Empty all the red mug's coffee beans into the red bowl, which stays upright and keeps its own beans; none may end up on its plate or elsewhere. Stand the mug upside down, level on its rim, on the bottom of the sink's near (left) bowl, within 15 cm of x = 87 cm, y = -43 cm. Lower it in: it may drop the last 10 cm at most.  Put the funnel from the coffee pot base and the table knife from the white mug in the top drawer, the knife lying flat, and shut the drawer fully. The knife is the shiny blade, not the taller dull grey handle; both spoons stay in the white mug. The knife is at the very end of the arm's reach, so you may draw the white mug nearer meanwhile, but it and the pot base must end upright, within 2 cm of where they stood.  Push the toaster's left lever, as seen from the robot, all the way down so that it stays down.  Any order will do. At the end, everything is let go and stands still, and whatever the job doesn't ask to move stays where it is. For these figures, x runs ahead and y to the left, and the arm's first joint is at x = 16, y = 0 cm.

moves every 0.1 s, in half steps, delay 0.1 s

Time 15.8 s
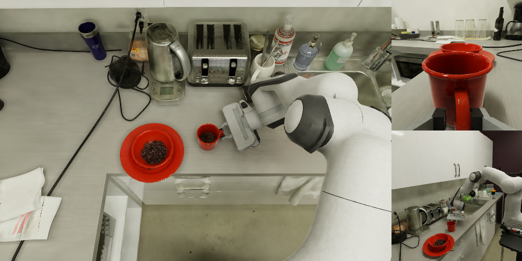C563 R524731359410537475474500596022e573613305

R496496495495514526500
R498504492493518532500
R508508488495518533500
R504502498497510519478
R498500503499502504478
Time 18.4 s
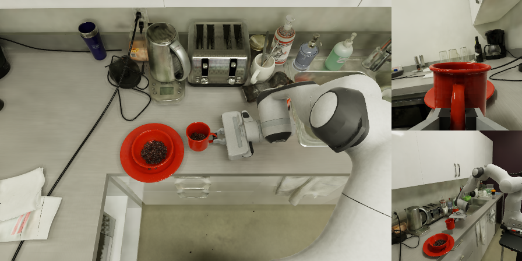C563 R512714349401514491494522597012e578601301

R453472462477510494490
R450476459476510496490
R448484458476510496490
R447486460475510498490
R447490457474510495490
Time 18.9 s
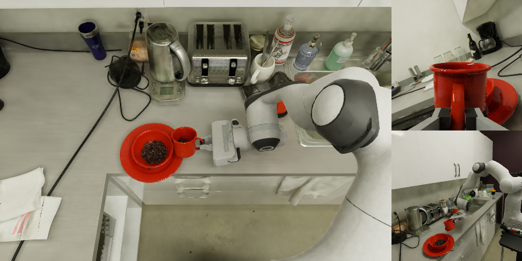C563 R497709338401515497504545589012e573591299

R447490457474510495490
R447488460474512495490
R447488460473512497490
R448490456474510495490
R447490457474510495490
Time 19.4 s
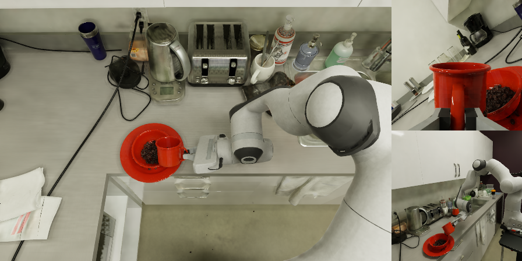C563 R485707328402518502514564576012e568587298

R446490459474510495490
R446490459474510495490
R448490458473510497490
R448488458473510497490
R455490467473510497490
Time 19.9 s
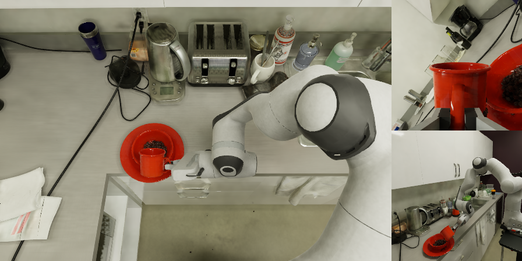C563 R471705317403522507522580556012e562584298

R461494476472510496490
R470496487471512497490
R477498494471512497490
R483500503468512498490
R488504511467512499490
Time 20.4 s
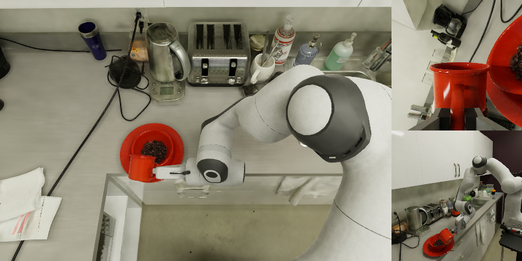C563 R463704315405528511530592524012e558584298

R491504518466512501490
R492504519466512501490
R492500519466512501490
R495498518466512501490
R496496517466512504490
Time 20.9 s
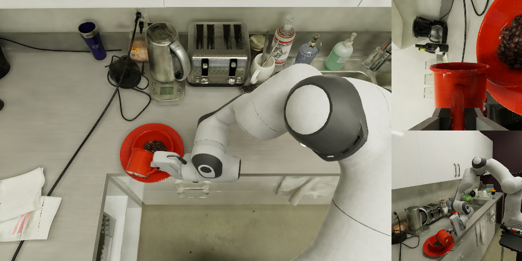C563 R461705320406530514529595490012e559585299

R498496518467514507490
R501494517467514507490
R502492516467512507490
R501490517466510508490
R502490516467510509490
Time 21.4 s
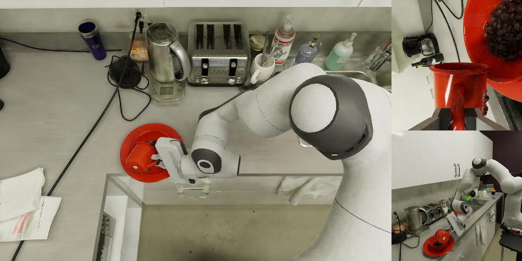C563 R462703324406529517520589459012e561587299

R504494515469510510490
R506494513468512512490
R506494513467510514490
R507494512468510515490
R509492511470508516490
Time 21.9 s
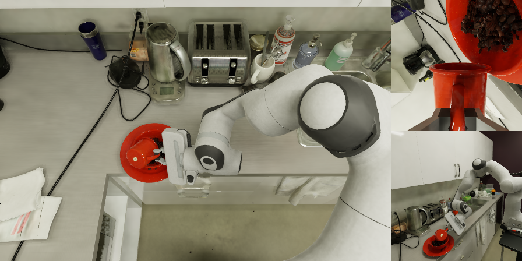C563 R463702329405523519504574432012e566590300

R509494511470510516490
R512496511469508518490
R511496509469508518490
R512496508471506519490
R512496508473506518490
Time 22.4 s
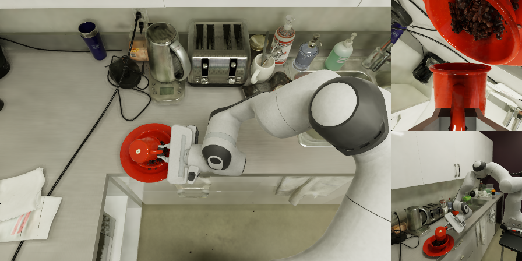C563 R466702332404514523487550414012e571594300

R508498503482504512490
R508498503483504511490
R508496503476506515490
R509496504482504512490
R507500500494500506490
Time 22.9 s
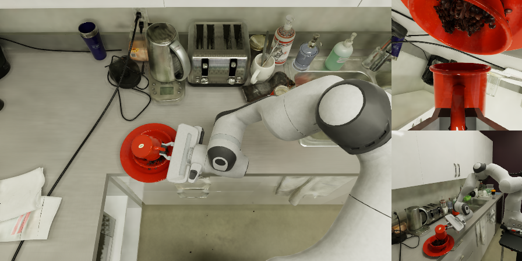C563 R469702333404507527477531408012e575597301

hold
R497496498
hold
hold
hold
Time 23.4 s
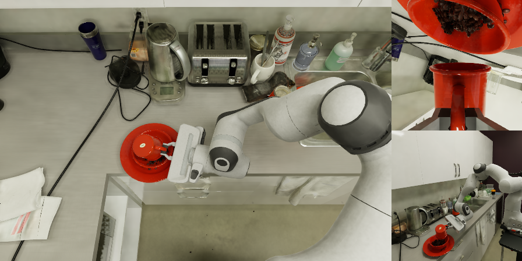C563 R469702333404507526477530408012e577598300

hold
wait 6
R527506521501506503490e514504497
R605518573497518508490e549510485
R722536625497534515490e597520466
R830548625496540521490e637530440
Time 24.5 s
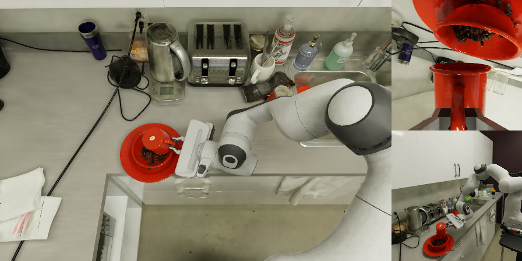C563 R491705348408503539464528411012e585599297

R711532555497522515490e587524460
R722532514494518516490e581524448
R780538481488522518490e583520430
R759528483494520513490e576516433
R744522408493516517490e591522407
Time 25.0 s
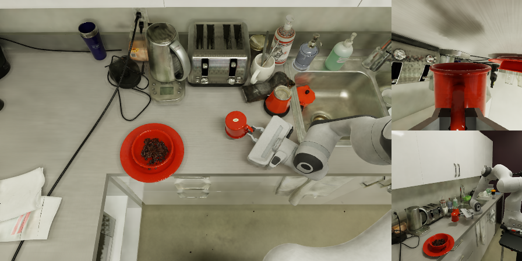C563 R570714351422493562438515423012e610604280

R687528389484508516490e558520424
R732522369484510513490e557514415
R659504385493508514490e548512421
R526504462498500506490e512508479
R472506527499494497490
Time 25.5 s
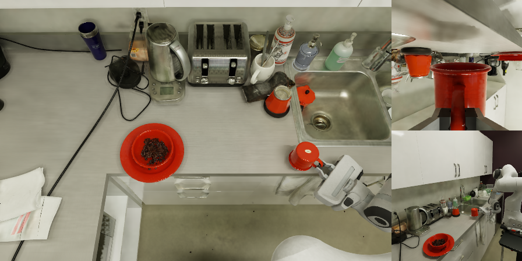C563 R607718325427490568432499427012e626608259

R487500523
R513500494
R511502488
hold
R496500507
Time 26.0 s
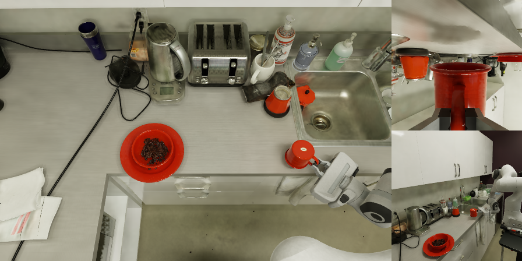C563 R605718328426492567433500426012e625608261

hold
R506500494
hold
hold
hold
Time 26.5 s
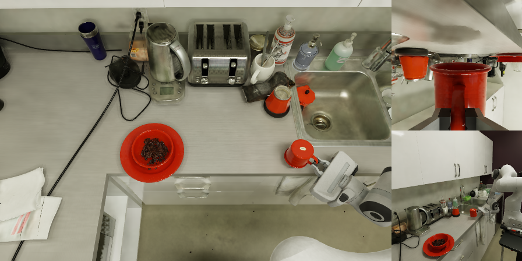C563 R605718328426492567433500426012e625609262

hold
R503522499
R502542501
R500552500
R498542499
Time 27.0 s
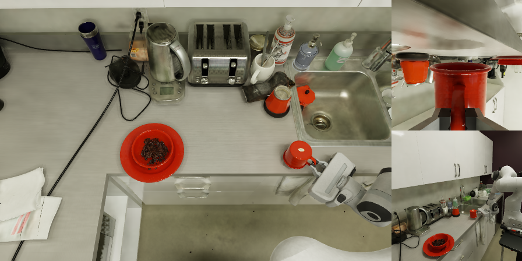C563 R605725328427492568432500426012e625613262

R501520498
R502510501
R498510499
R498510499499498502514
R498504499499498502511
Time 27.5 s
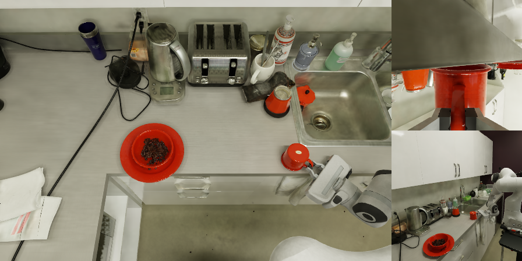C563 R605728328427492567432500426012e626617263

R500500500500498500511
hold
hold
hold
R498502499489498488500
R500500500480498477500
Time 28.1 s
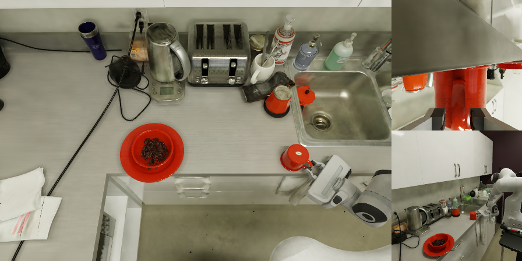C563 R605729328426496567433500426024e624615264

R497490501475496469500
R496490502476498472500
R496500499476498474500
R497500498477498473500
R498496499476498472500
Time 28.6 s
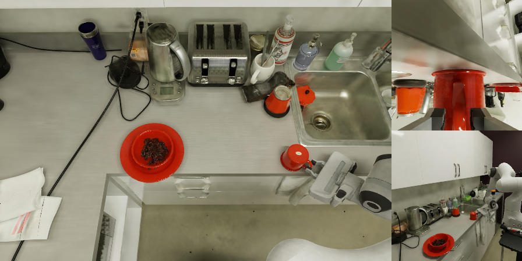C563 R606728328428534560436501423024e616597271

R497494501476498472500
R496496499477498473500
R498498496477500473500
R498498496477500473500
R498496499476498472500
